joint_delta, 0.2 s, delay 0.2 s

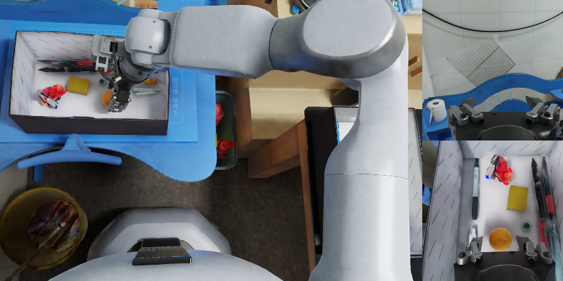R joints -148 -84 82 78 80 -28 -26, 443 122 43, -5 38 -93, 100 -2 -7, 61. L joints 100 -63 -74 -136 -40 34 22, 414 325 327, 93 -27 -26, -28 -96 0, 90. Camera 153 0 906, 21 -14 -97, -4 -99 13

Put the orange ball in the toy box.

R497495498493499500499447
